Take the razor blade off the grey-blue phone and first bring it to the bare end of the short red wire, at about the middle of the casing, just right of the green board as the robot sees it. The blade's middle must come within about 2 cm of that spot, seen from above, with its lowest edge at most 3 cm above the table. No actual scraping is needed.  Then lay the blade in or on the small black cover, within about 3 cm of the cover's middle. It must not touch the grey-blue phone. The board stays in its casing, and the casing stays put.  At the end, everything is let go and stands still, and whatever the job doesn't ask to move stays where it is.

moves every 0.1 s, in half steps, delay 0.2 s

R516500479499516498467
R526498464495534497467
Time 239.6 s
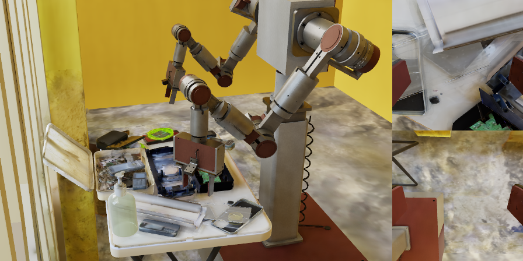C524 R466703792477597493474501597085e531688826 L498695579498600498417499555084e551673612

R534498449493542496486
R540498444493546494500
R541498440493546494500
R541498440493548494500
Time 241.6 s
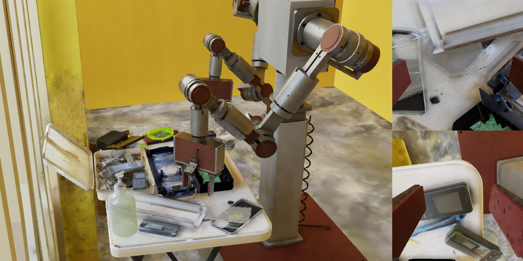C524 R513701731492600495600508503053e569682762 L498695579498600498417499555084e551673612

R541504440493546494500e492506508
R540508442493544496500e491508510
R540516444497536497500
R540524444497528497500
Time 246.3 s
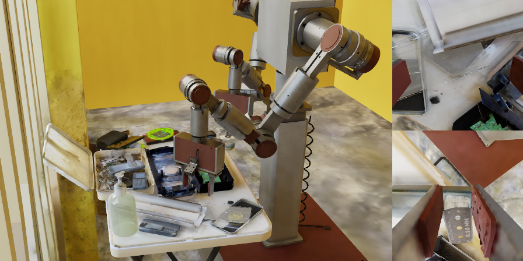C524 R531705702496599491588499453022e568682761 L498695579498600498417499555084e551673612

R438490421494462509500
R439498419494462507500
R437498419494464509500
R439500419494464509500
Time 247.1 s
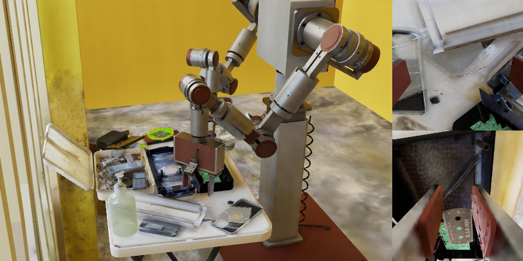C524 R506699668494597477599508509022e529670751 L498695579498600498417499555084e551673612

R469502463498494501500
R482500481
R497498497
hold
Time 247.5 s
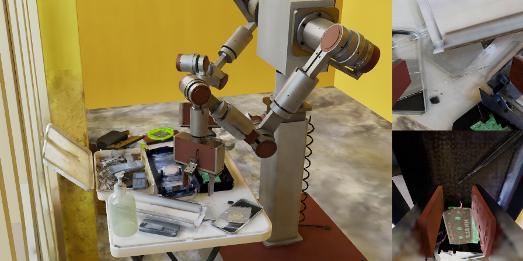C524 R499700658495596474597511520022e520664749 L498695579498600498417499555084e551673612

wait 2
R502512492
R504524486
R502534484
R505538483
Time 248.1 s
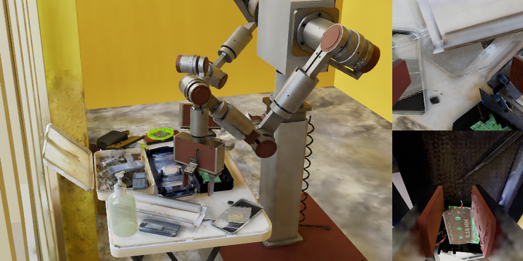C524 R499702657495596474597511520022e519663749 L498695579498600498417499555084e551673612

R504536486
R501534490
R502526492
R501518496
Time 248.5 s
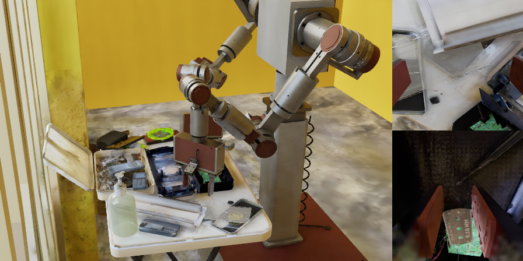C524 R500710653495596474597511520022e518663749 L498695579498600498417499555084e551673612

R501508498
hold
hold
hold
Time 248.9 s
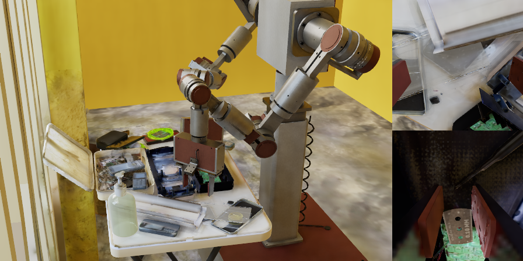C524 R500713653494596474597511520022e518663750 L498695579498600498417499555084e551673612

R498484506
R496468514
R491454527
R487444540
R478456560504496501500
R468470574506494500500
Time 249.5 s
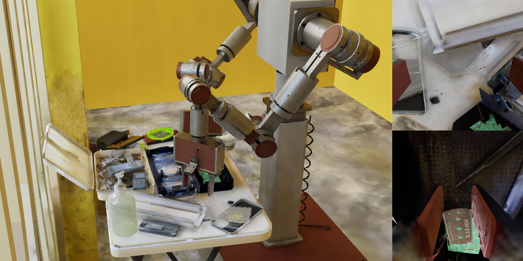C524 R499705657495596474597511521022e516663751 L498695579498600498417499555084e551673612

R457484575507492496500
R449490573507490496500
R432494552507490496500
R419498532509490496500
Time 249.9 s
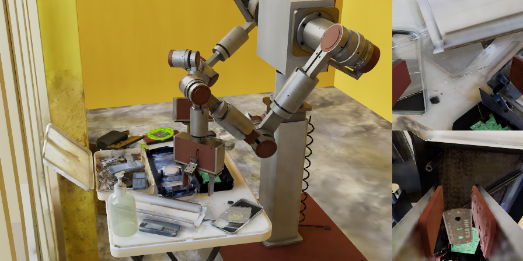C524 R492699672498598478596508527022e508663758 L498695579498600498417499555084e551673612

R413500510509492496500
R410506495509492496500
R422512491507492498500
R432518492507492498500
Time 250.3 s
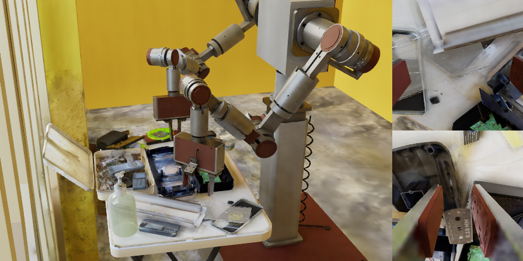C524 R474700678502599485594503535022e499656760 L498695579498600498417499555084e551673612

R450520493505496497500
R464516495
R482508497
hold
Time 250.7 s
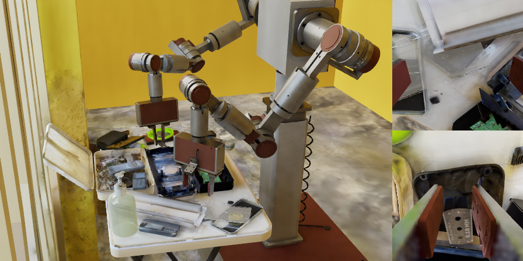C524 R461704676505599489592500539022e495647755 L498695579498600498417499555084e551673612

Re507504496
Re507506496
hold
hold
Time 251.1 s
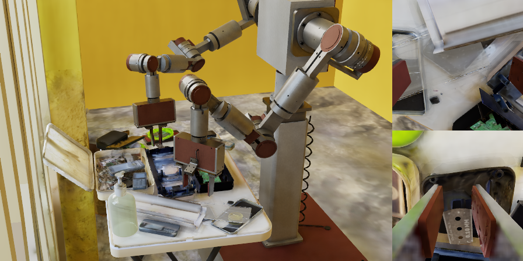C524 R459704676505599489592500538022e495646754 L498695579498600498417499555084e551673612

hold
hold
hold
hold
R505508497
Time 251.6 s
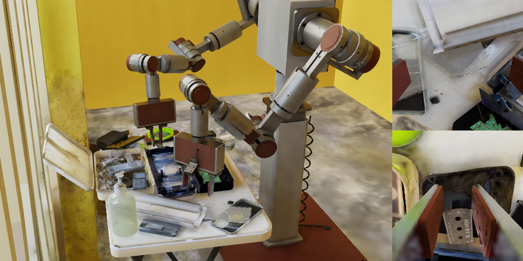C524 R460704676505599489592500538022e495646754 L498695579498600498417499555084e551673612

R510514494
R510516492
R508516494498502499500
R505514495
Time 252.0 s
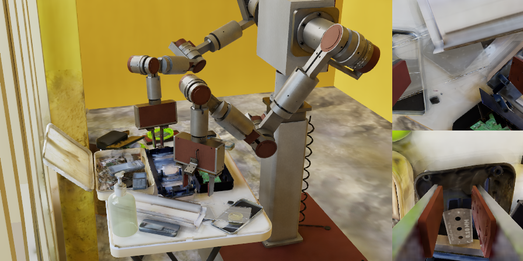C524 R461706675505599489592500539022e496647753 L498695579498600498417499555084e551673612

R505512497
R502504499
hold
hold
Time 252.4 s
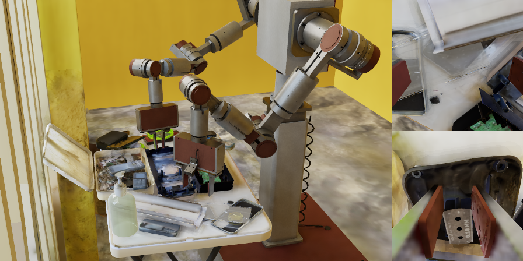C524 R462709674505599488592500538022e497648753 L498695579498600498417499555084e551673612

hold
R500500500500500500518
R500502500500500500518
R500502500500500500506
hold
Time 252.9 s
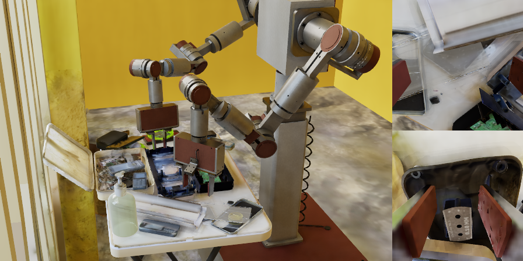C524 R462709674505599488592500538037e497648753 L498695579498600498417499555084e551673612

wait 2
R497486503
R497474505
R496456515
R496442524
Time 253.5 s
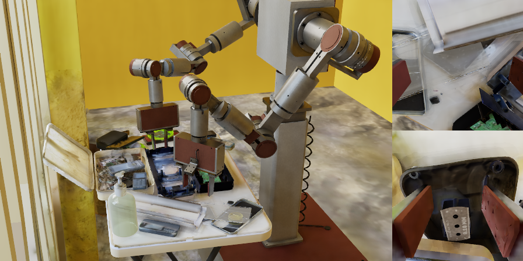C524 R463708674505599489592499538040e497648753 L498695579498600498417499555084e551673612

R497440534
R501440542
R501454535e497506512
R501466527e503506503
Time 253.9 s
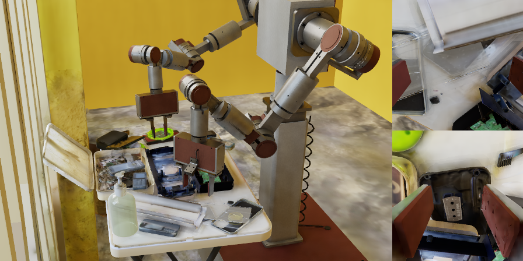C524 R462695680505599488592500538040e494648757 L498695579498600498417499555084e551673612

R503482513
R499496502
hold
hold
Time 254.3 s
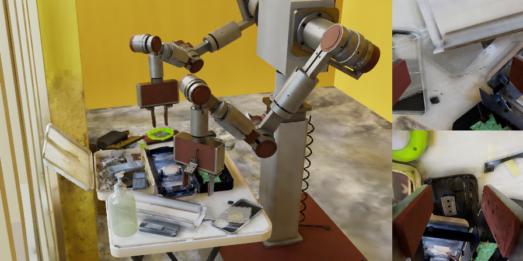C524 R462689685505599488592500538040e493648758 L498695579498600498417499555084e551673612

hold
hold
hold
hold
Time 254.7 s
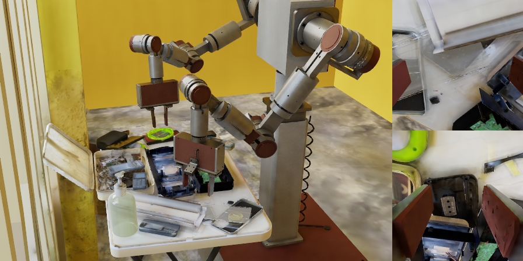C524 R462689685505599488592500538040e493648758 L498695579498600498417499555084e551673612

hold
hold
hold
hold
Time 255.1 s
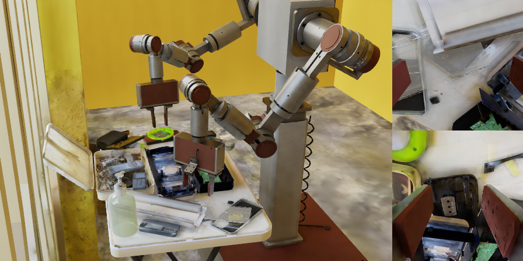C524 R462689685505599488592500538040e493648758 L498695579498600498417499555084e551673612

hold
hold
hold
hold
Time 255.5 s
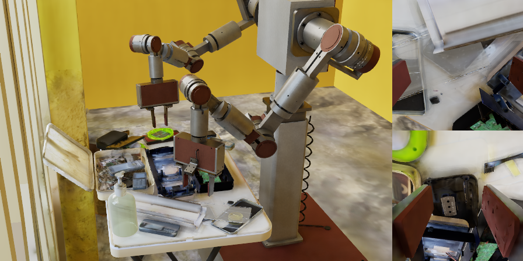C524 R462689685505599488592500538040e493648758 L498695579498600498417499555084e551673612

done
